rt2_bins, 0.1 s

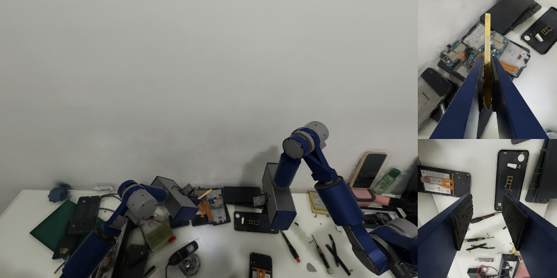R 420 -183 157, 0 0 -100, 100 -7 0, 34. L 522 45 89, 38 -51 -77, -77 -64 5, 5. Base. Camera 116 1 748, 75 0 -66, 0 -100 0

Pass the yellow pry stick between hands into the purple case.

0 128 128 128 128 128 128 155 135 154 123 129 129 156 255 128 128 128
